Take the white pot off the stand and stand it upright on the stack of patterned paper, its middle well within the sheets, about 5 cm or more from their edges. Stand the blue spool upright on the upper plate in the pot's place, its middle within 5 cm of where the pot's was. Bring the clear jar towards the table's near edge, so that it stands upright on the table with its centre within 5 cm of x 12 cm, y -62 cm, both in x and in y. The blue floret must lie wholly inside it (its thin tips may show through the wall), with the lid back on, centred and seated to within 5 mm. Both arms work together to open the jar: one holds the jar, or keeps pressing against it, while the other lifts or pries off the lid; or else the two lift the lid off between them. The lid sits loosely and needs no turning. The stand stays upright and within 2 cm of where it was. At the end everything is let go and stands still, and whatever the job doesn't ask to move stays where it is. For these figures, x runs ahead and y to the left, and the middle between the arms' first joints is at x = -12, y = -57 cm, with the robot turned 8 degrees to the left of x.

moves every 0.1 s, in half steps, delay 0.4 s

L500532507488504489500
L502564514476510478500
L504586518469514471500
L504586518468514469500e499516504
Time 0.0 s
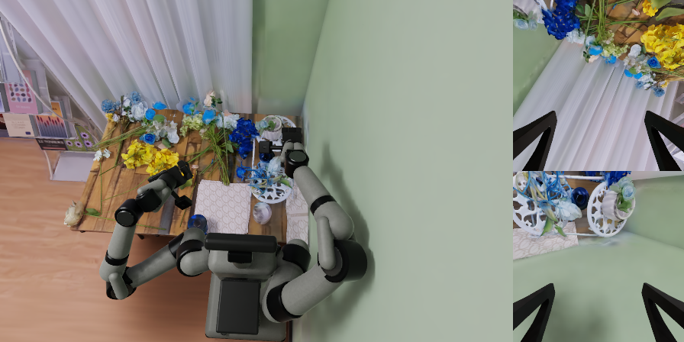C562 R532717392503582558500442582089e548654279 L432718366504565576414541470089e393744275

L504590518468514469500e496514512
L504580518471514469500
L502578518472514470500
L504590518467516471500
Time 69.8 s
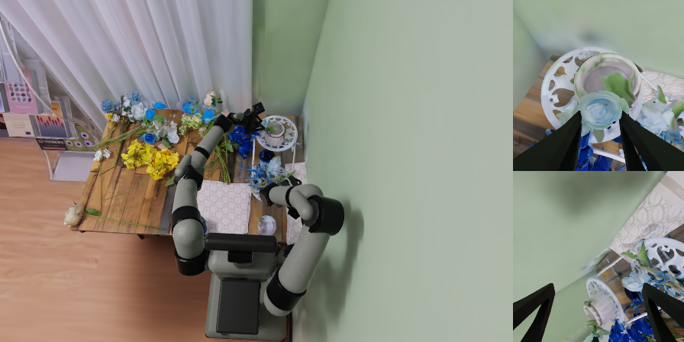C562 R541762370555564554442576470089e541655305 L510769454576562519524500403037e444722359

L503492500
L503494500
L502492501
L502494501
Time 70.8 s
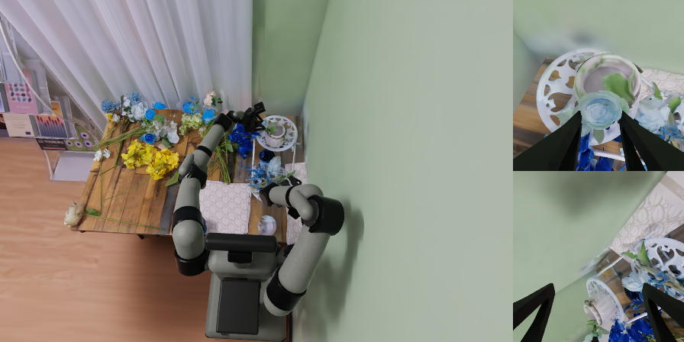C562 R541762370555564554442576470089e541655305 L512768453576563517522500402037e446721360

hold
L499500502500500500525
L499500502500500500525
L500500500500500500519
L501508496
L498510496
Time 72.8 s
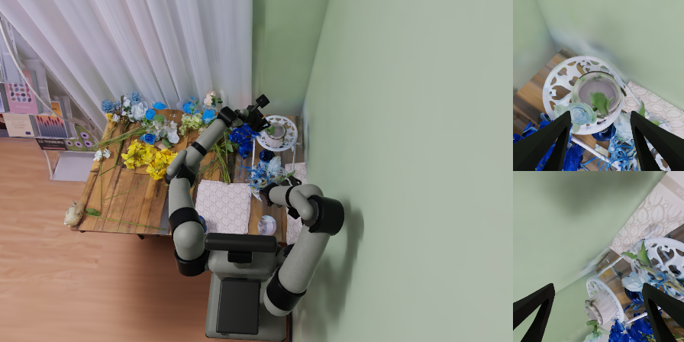C562 R541762370555564554442576470089e541655305 L516753444563568537559489420060e439720358

L496504502
L496502502
L496502502
L496504502
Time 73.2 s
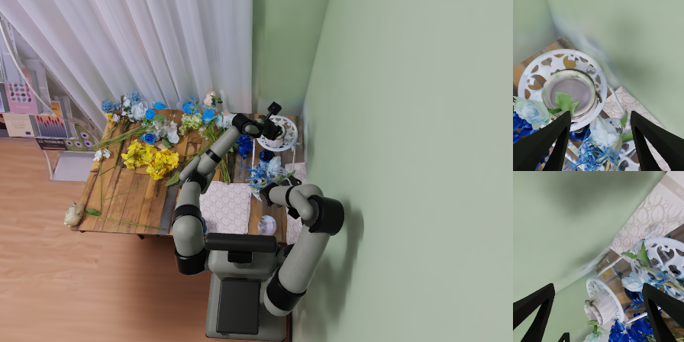C562 R541762370555564554442576470089e541655305 L525754437558570542569486429060e445730359

L496504502
hold
hold
hold
hold
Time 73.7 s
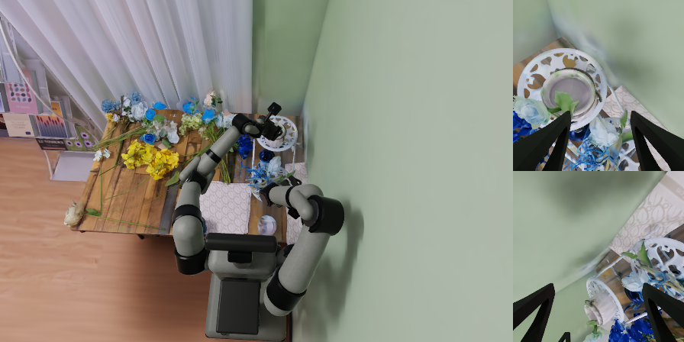C562 R541762370555564554442576470089e541655305 L525754437557570542569486429060e445730359

L515528513500500500473
L528556525500500500473
L541578529499502502485
L552574530
L543560526
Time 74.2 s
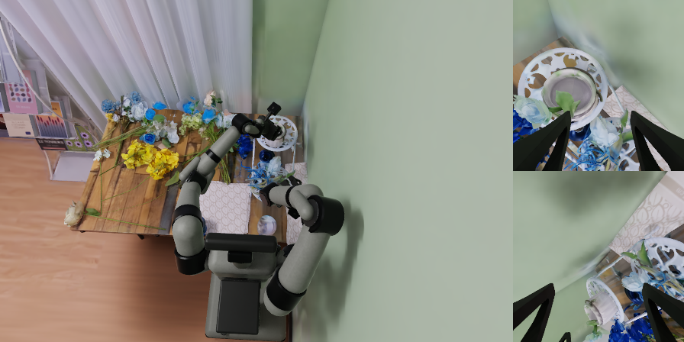C562 R541762370555564554442576470089e541655305 L525758440557570543570486430040e448730359

L536538519
L526522509
L519518501
L507510500
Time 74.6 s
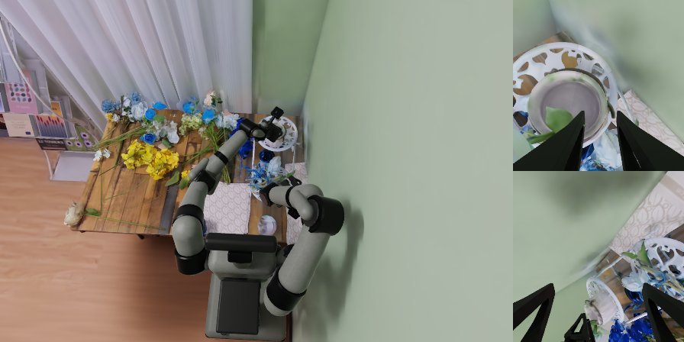C562 R541762370555564554442576470089e541655305 L531774446556571542571485431032e455730359

L504508498
L504502498
L504500498
L504500498
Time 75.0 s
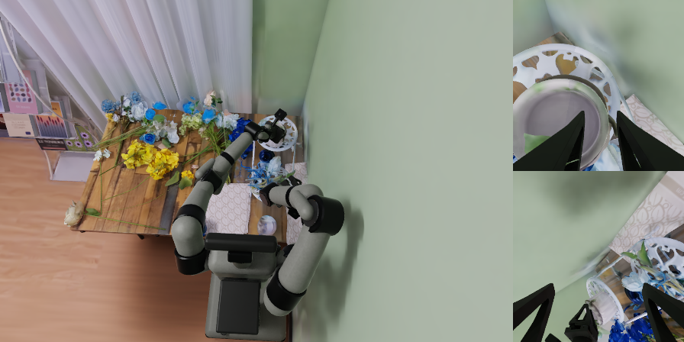C562 R541762370555564554442576470089e541655305 L534777447557570543570485430032e459730359

L504500498
L504498498
L504498498
hold
hold
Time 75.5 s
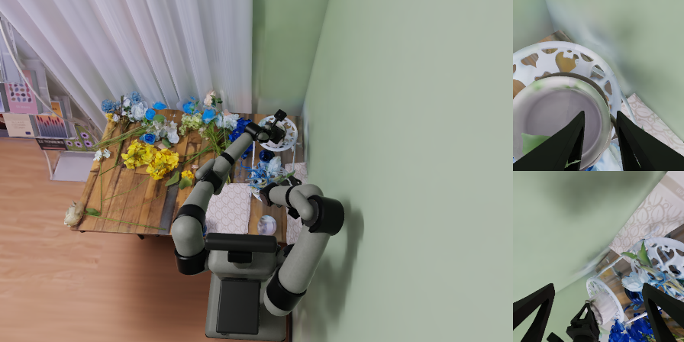C562 R541762370555564554442576470089e541655305 L534777447557570543570486430032e459730359

L500502500502500501468
L500500500502500501468
L500500500500500500482
L497502500500500500493
L499500502500500500493
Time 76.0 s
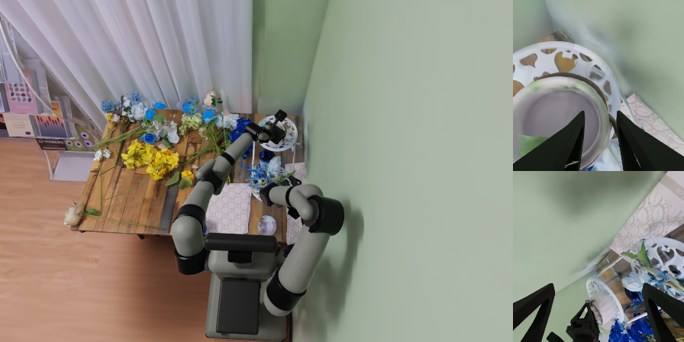C562 R541762370555564554442576470089e541655305 L534777447557571542570486430018e459730359

L499502502500500500493
hold
hold
hold
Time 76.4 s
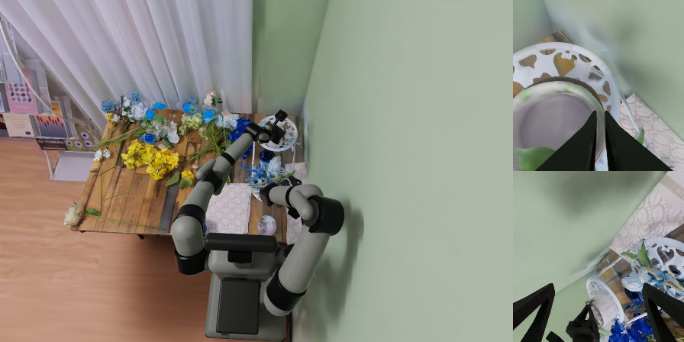C562 R541762370555564554442576470089e541655305 L534777447557570543569486429008e458730359

hold
L497474498
L496448495
L476440468500506500493
L457440447503512500493
L430472422503518500493
L407512411500518503494
L398532402498520503494
L403522403499520502494
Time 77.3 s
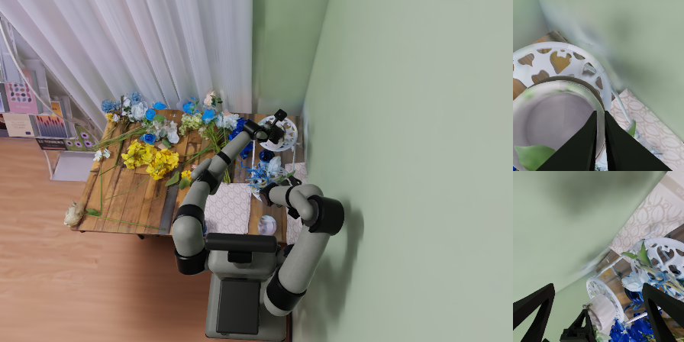C562 R541762370555564554442576470089e541655305 L532767440561569539564485425007e448732358

L413518402500522500494
L417518406500522500494
L416534405500522500494
L413544408502520501494e409480417
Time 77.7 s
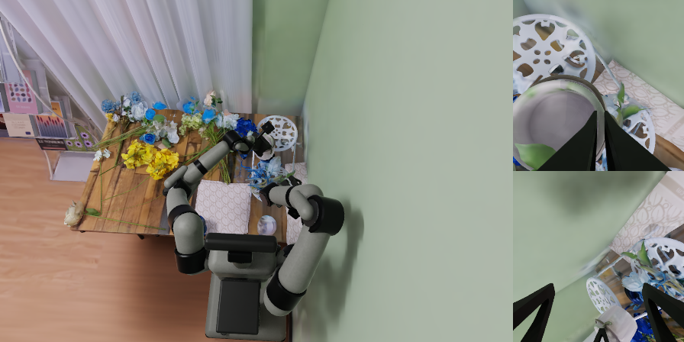C562 R541762370555564554442576470089e541655305 L514772419564571529553486416007e424735350

L416556412500520503494e420476415
L421562411499520502494
L425564416502518501494
L428568416500518503494
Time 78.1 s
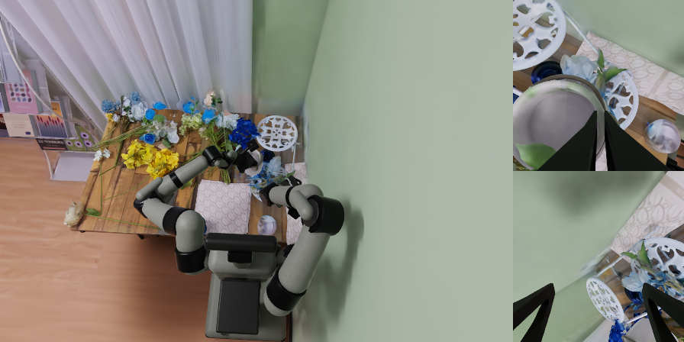C562 R541762370555564554442576470089e541655305 L497779397570570516536485408007e402731334

L426574417499518502494
L430574412499520502494
L446576434499514502494
L466578455497510500494
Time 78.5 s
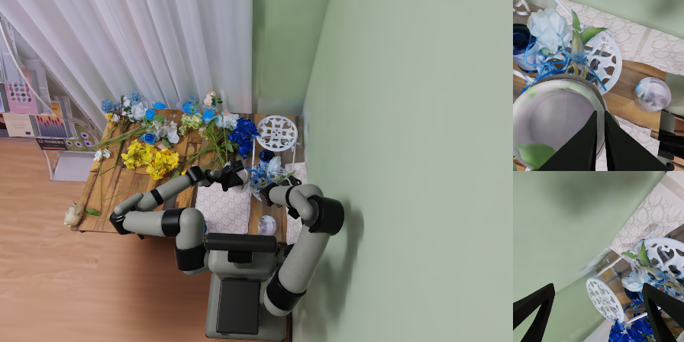C562 R541762370555564554442576470089e541655305 L483791383571570508525487404007e392726321

L490570480
L504564495e511542508
L513532502e509524509
L513500507
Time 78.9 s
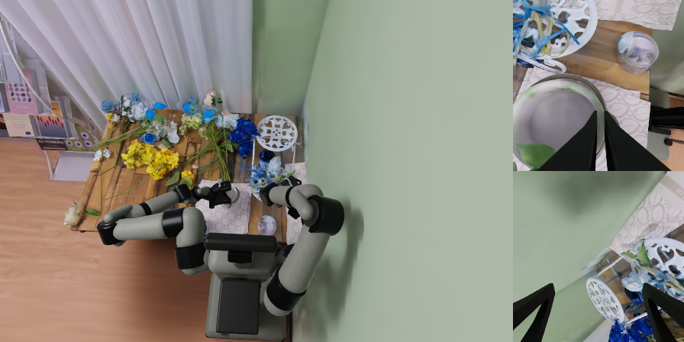C562 R541762370555564554442576470089e541655305 L471808368570571499514485402007e388724313

L506492509
L503492510
L503492510
L503492510
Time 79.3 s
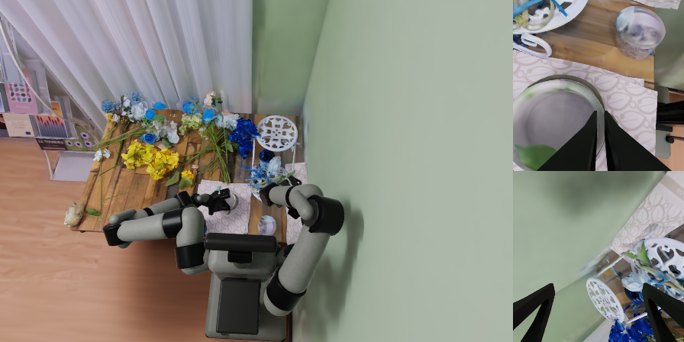C562 R541762370555564554442576470089e541655305 L471817366571571498513484402007e389729313

L503494507
L502496504
hold
hold
hold
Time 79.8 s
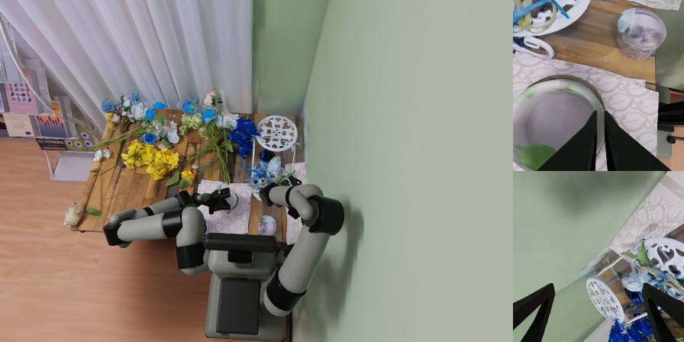C562 R541762370555564554442576470089e541655305 L472816367571571498512485402007e389729314

hold
L500504500
L500508500
L500514500
L500516497
L500518497
L500500500
L500500500
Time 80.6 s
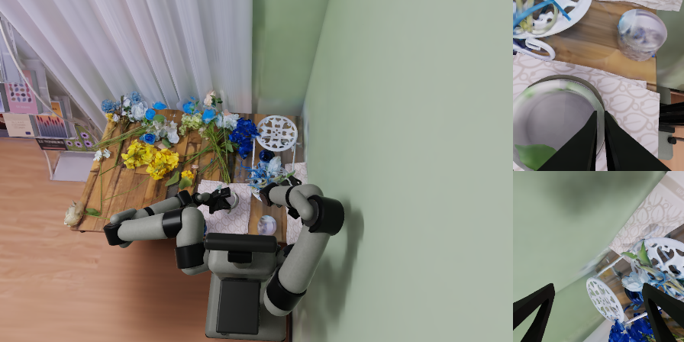C562 R541762370555564554442576470089e541655305 L472817368571570498513485402007e390730314

L496504499
L496504499
L496504499500498500534
L496506499500498500534
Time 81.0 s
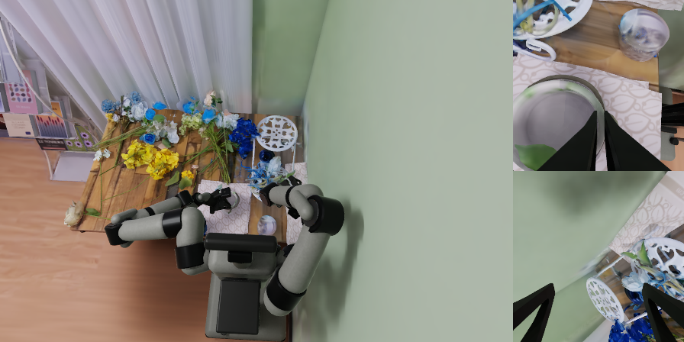C562 R541762370555564554442576470089e541655305 L473817368571570498512485402007e390730314

L497504498499500502527
L498504499499500502507
L497504500
L497502500
hold
